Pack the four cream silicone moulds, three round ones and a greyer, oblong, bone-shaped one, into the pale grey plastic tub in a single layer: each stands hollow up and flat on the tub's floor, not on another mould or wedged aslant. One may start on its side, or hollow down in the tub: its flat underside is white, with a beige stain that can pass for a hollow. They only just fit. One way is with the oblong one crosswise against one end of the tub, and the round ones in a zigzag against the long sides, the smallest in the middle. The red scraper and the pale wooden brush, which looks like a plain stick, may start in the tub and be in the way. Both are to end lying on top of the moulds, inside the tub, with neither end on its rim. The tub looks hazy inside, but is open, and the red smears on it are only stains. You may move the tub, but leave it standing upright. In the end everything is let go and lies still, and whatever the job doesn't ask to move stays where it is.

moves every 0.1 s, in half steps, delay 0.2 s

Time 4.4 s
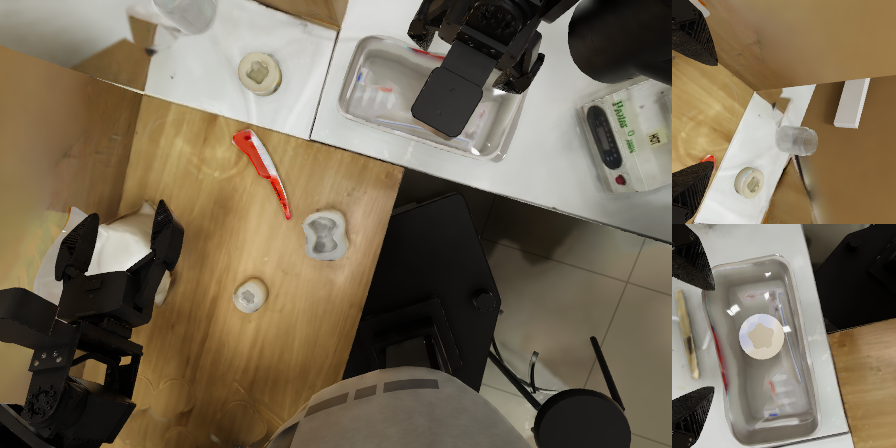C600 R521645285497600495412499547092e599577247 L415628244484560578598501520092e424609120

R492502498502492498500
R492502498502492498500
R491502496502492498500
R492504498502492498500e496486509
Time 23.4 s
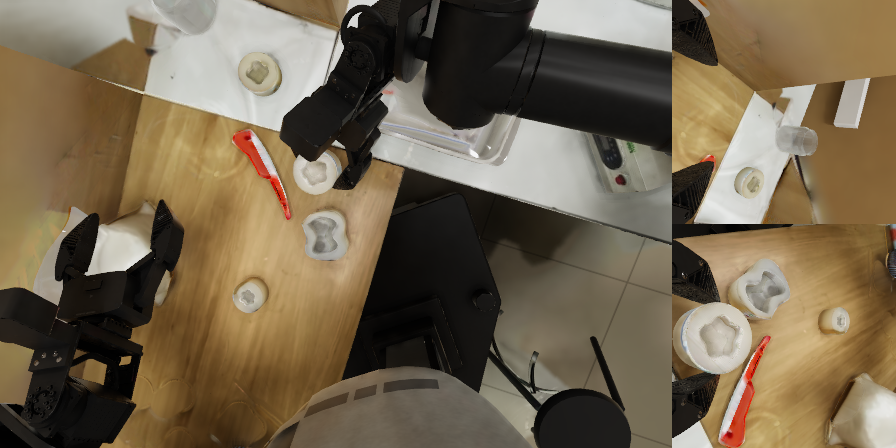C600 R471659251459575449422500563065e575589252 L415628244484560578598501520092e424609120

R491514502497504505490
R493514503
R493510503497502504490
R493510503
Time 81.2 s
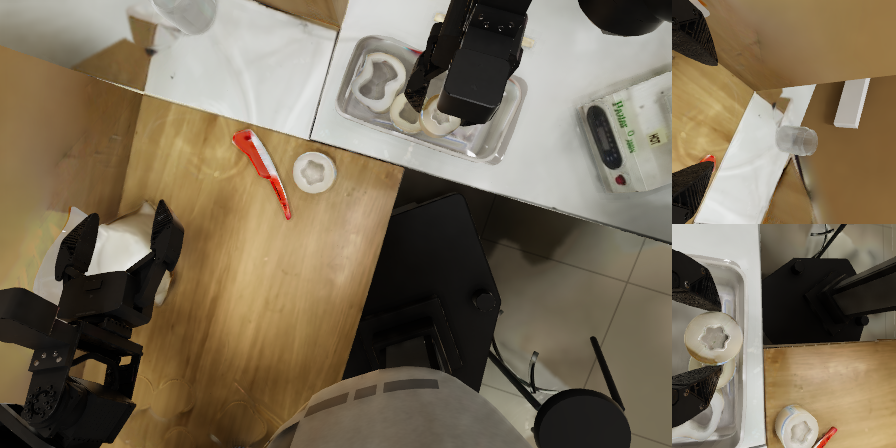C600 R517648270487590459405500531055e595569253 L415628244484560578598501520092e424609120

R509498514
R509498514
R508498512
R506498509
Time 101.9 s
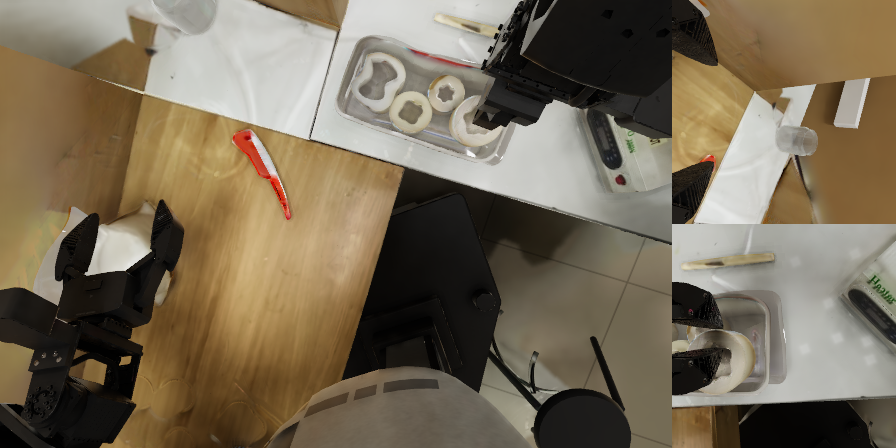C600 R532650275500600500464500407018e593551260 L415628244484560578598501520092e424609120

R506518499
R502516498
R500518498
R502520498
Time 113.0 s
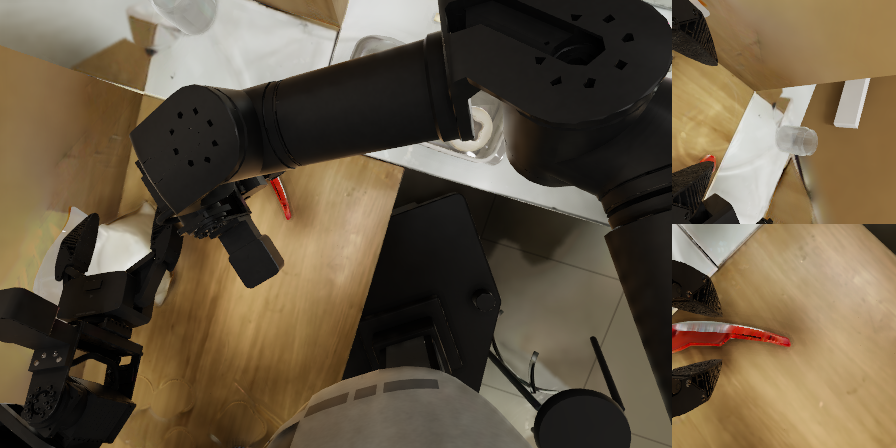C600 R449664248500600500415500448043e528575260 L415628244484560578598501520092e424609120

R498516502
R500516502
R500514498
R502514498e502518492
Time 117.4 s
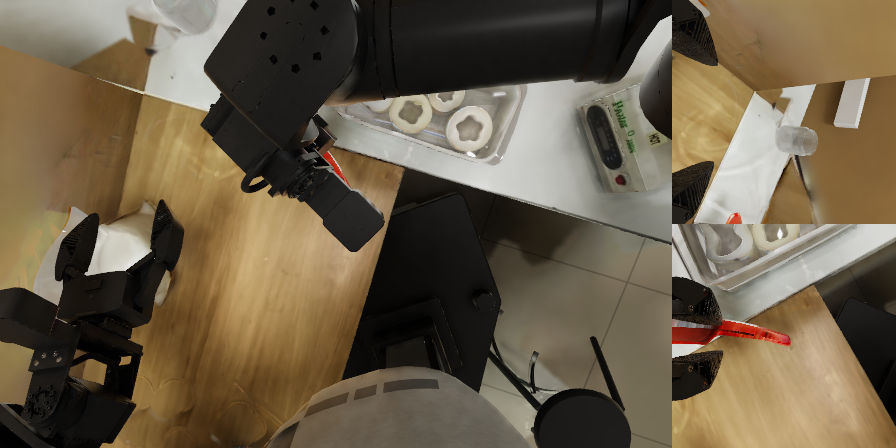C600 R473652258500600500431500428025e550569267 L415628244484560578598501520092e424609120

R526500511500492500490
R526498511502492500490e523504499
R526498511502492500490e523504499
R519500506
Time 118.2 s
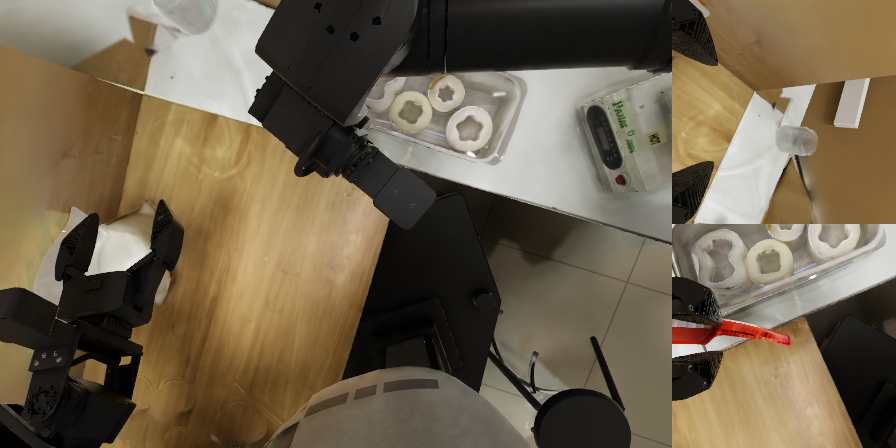C600 R484652262500600500438500422025e558568267 L415628244484560578598501520092e424609120

R526496511500492500490
R526496511500492502490
R526498513500494502490
R518498510
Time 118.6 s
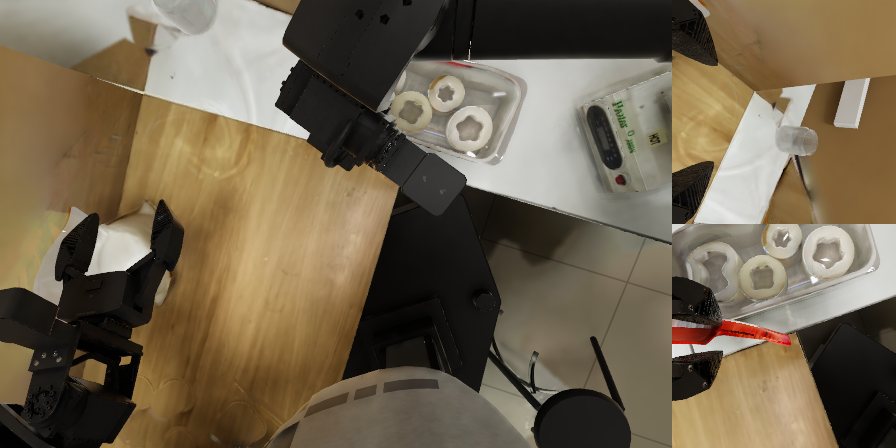C600 R489652264500600500442500418025e562567267 L415628244484560578598501520092e424609120

R517500508500494500490
R523498509500492500490
R526498511502494500490
R526498513502494500490
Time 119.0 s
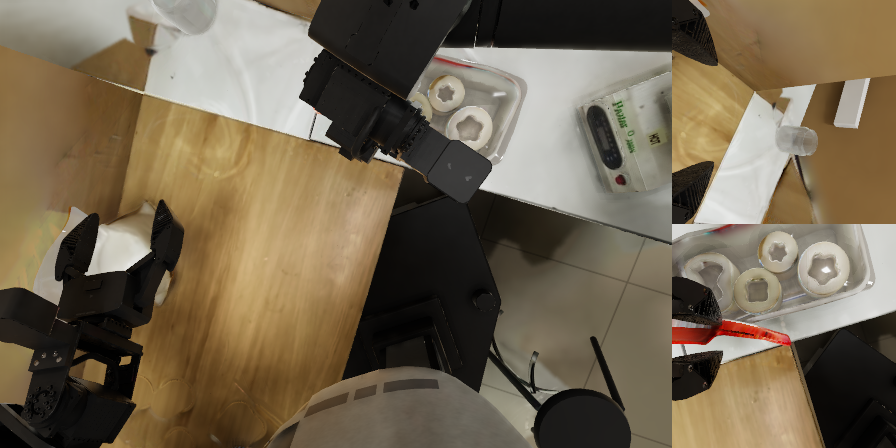C600 R495652266500600499446499416025e566566267 L415628244484560578598501520092e424609120

R526498511500492500490
R526498511500492500490
R524498511500494500490
R519500508500494500490
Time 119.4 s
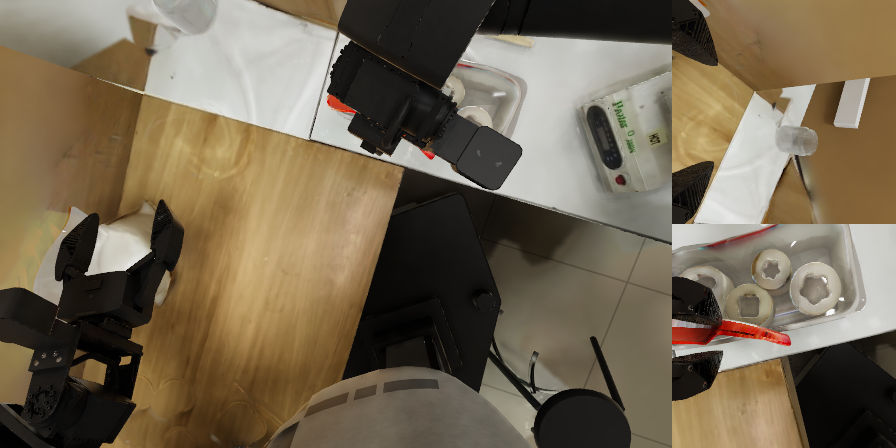C600 R500652268500600500450500413025e569565266 L415628244484560578598501520092e424609120

R517500506
R517500506500496500490
R517500506500494500490
R515500505
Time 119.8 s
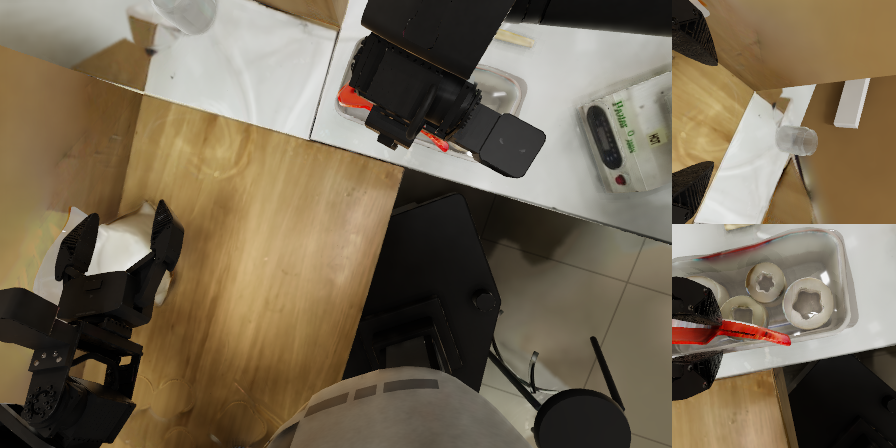C600 R504651270500600500454500411025e572565266 L415628244484560578598501520092e424609120

R513500505500496500490
R512500502
R510498502498496502490
R512500502e507482504
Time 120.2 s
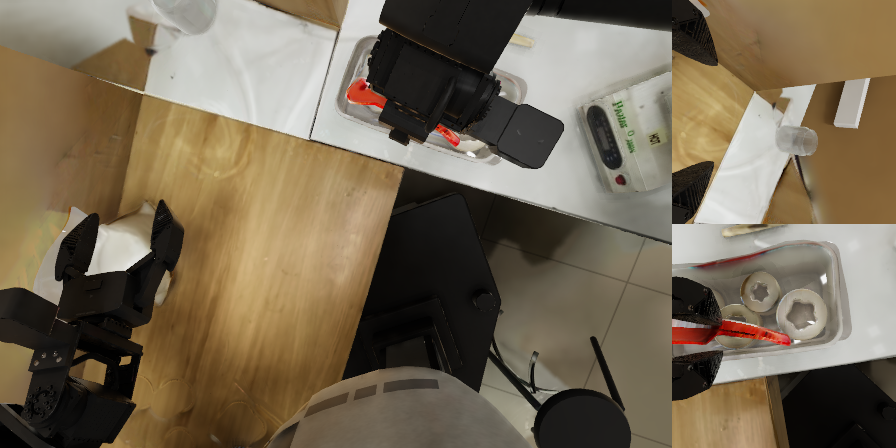C600 R507652271500600501456501410025e574564265 L415628244484560578598501520092e424609120

R509500506500498500490e505478505
R511498506
R509498504500496500490
R509498504
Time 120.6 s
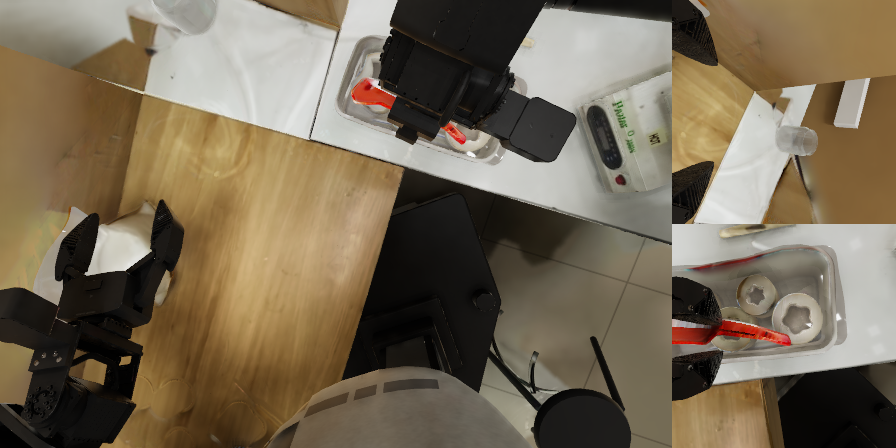C600 R509652271500600500458500409025e575562266 L415628244484560578598501520092e424609120

R507498504
R510500502500498500490e504482503
R510500502e504478503
R511498506502496498490
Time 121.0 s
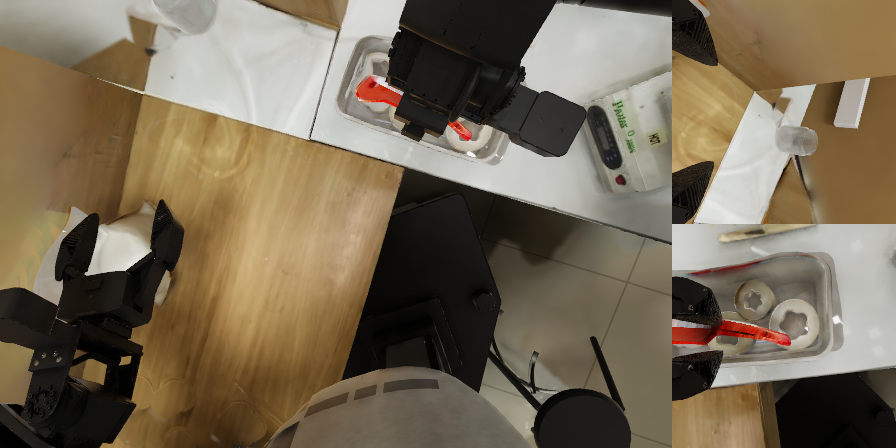C600 R511652272499600499459499409025e576561265 L415628244484560578598501520092e424609120

R509500506
R508500502
R506498501
Re500484502
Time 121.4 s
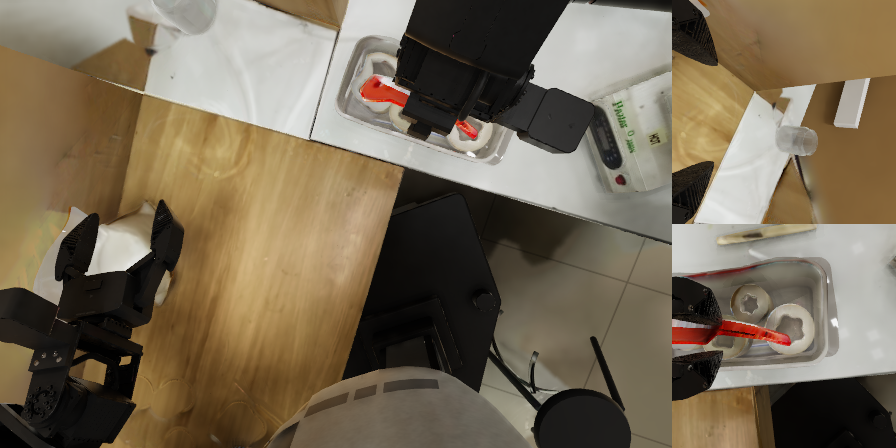C600 R512652273500600500461500408025e577559266 L415628244484560578598501520092e424609120

Re499484504
R503498505
hold
hold
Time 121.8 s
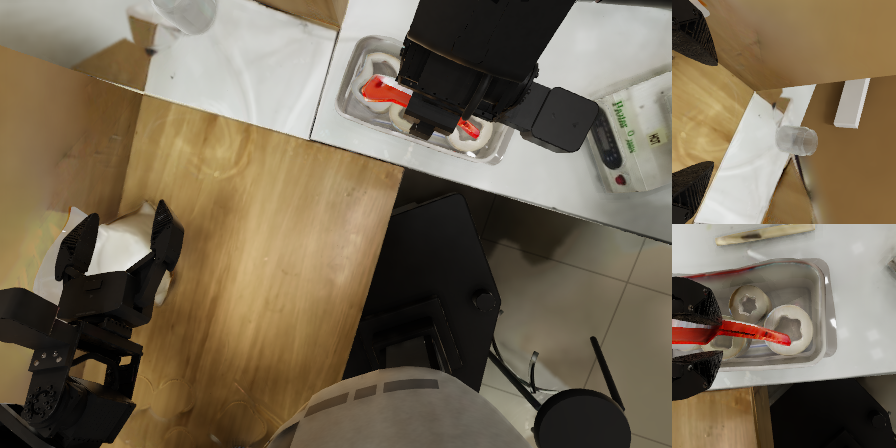C600 R513651273500600500461500408025e578557266 L415628244484560578598501520092e424609120

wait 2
R502510500
R502516500
R500520498
R498518498
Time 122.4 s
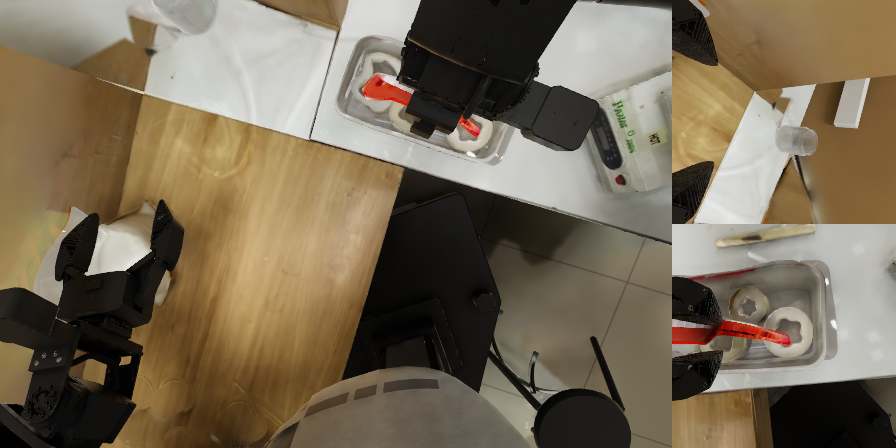C600 R513652273500600500461500408025e578557266 L415628244484560578598501520092e424609120

R498516498e495494503
R498514498e495490503
R500510500
R498510500
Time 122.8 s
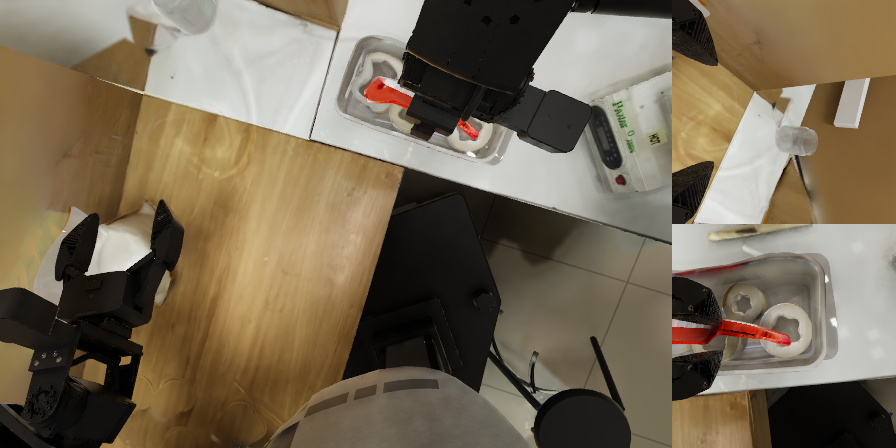C600 R514656273500600500461500408025e577558266 L415628244484560578598501520092e424609120

R496510497
R498510498
R498510498
R498512498
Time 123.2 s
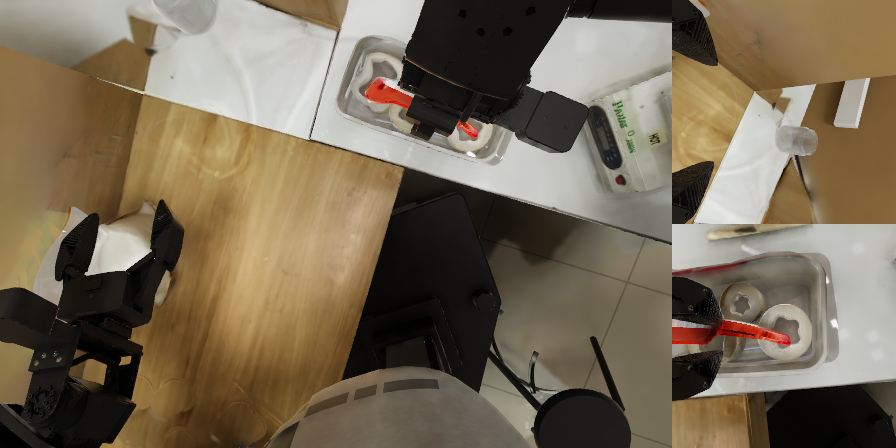C600 R514658273500600500461500408025e577558266 L415628244484560578598501520092e424609120

R496512497e495492503
R498510498e495490503
R500508502
R498508500
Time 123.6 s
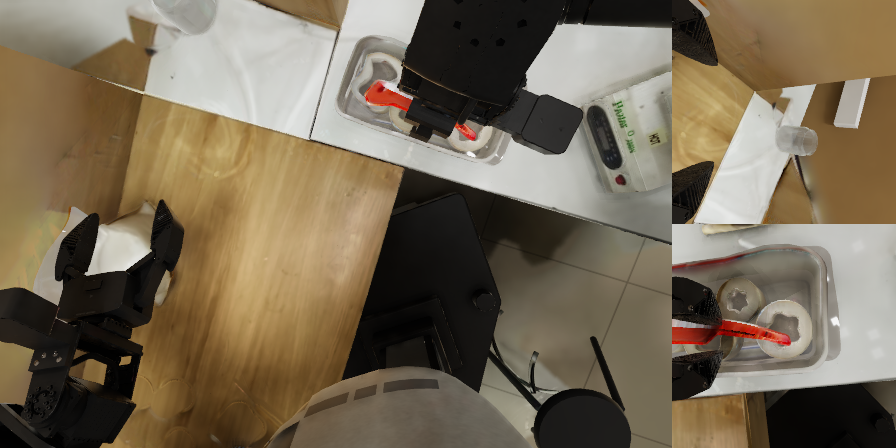C600 R514660273500600500461500408025e577558266 L415628244484560578598501520092e424609120

R498510498
R498512498
R498508498
R498504498
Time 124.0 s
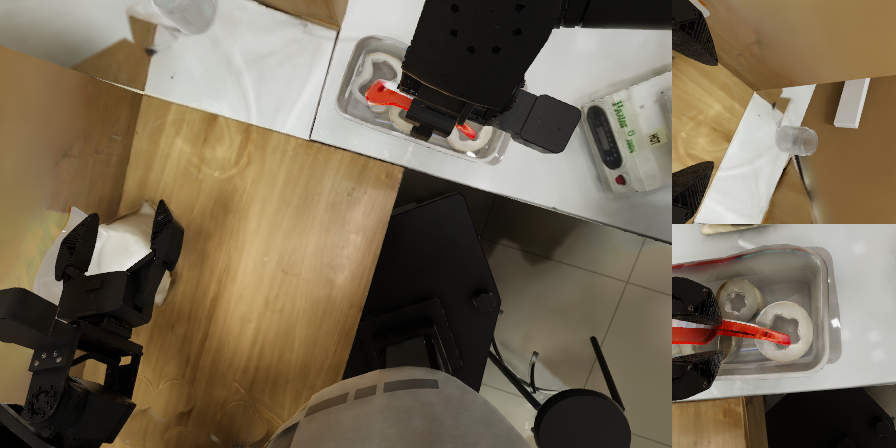C600 R514661273500600500461500408024e576558266 L415628244484560578598501520092e424609120

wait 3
R498502498500500500514
R498502500500500500509
R498500500500500500507
hold
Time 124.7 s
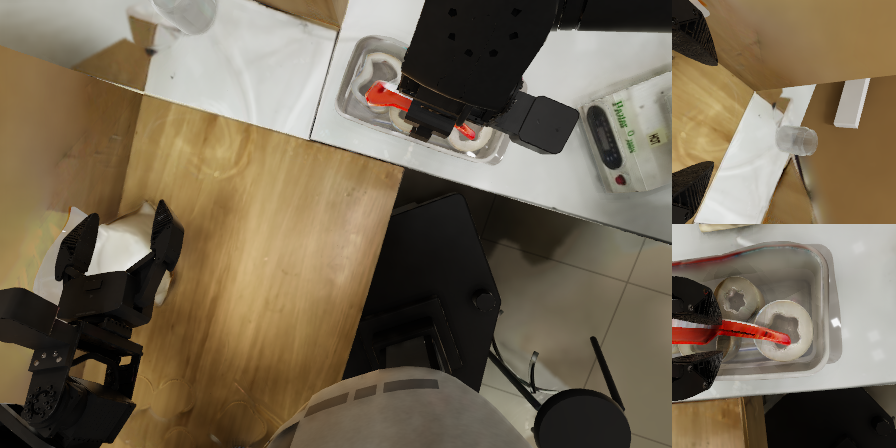C600 R513662273500600500461500408028e576559266 L415628244484560578598501520092e424609120

hold
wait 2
R500480500
R500462500
R516448530500498500500
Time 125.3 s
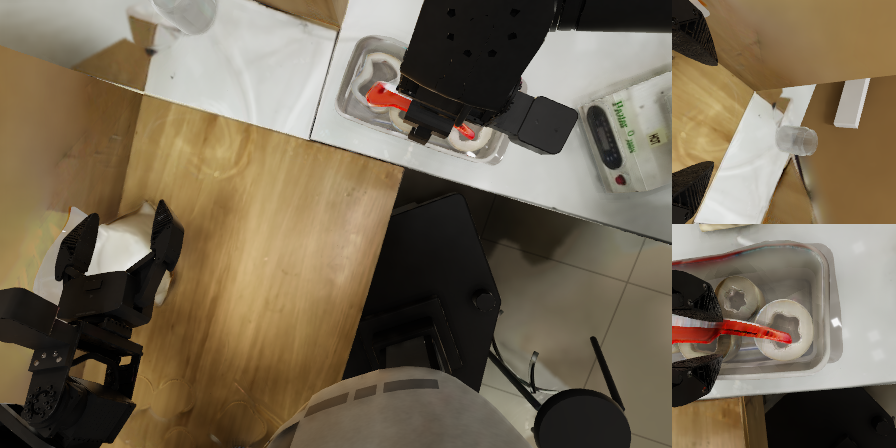C600 R513662273500600500461500408032e576558266 L415628244484560578598501520092e424609120

R531444557500496500500
R527464559504498501500
R516486540
R516498524500498500500e506478501
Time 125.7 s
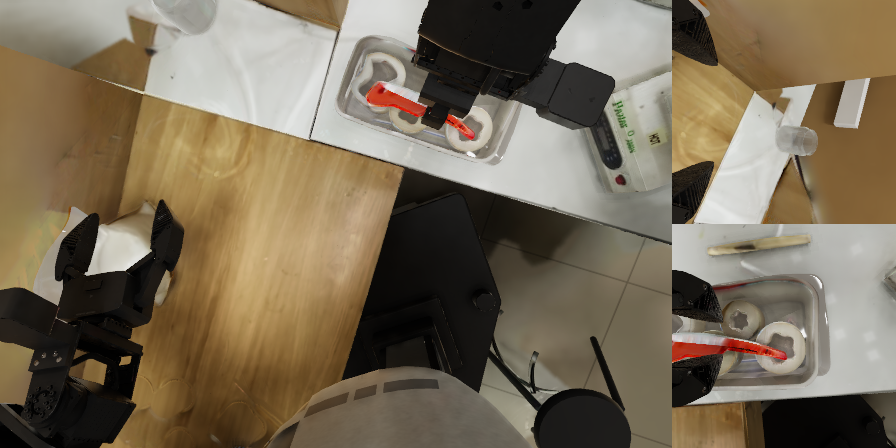C600 R517653279500600499463499407032e578553266 L415628244484560578598501520092e424609120

R517498526e504474501
R520496531502496498500
R517498528
R517498526
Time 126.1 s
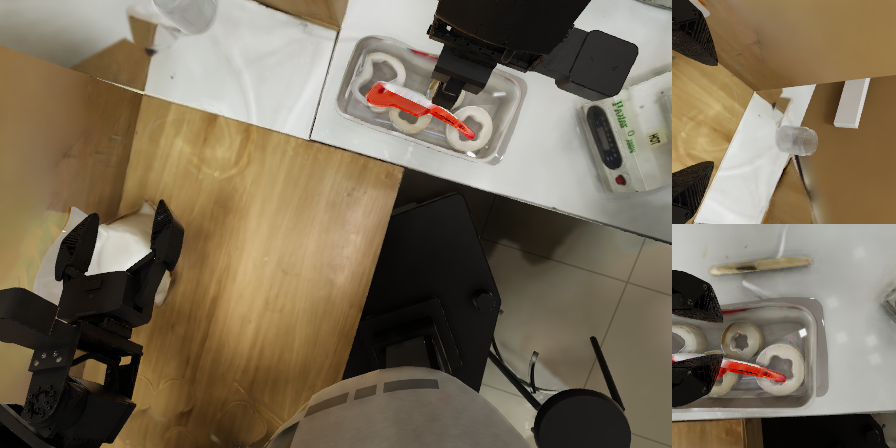C600 R520652284500600500464500407032e579550266 L415628244484560578598501520092e424609120

R511496518e502478500
R512496521500498500500e502474500
R518496524
R517498528
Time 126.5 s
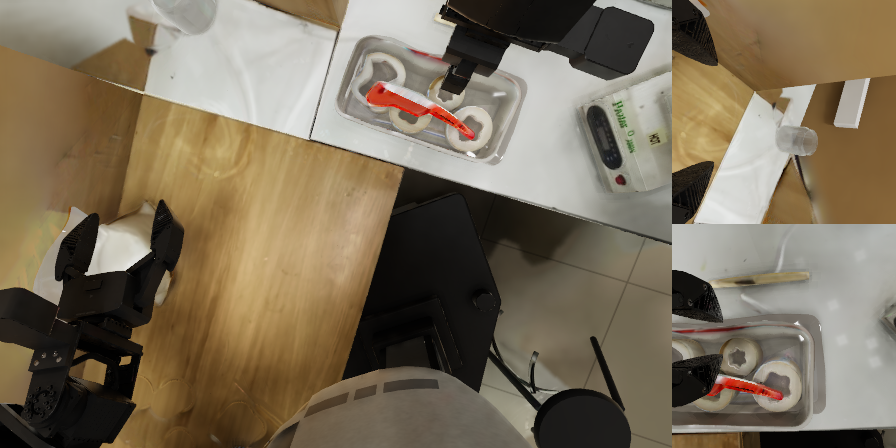C600 R523652288500600499465499406032e580548266 L415628244484560578598501520092e424609120

R517498528502498500500
R517498528
R517498526e500478500
R515498526e498476500
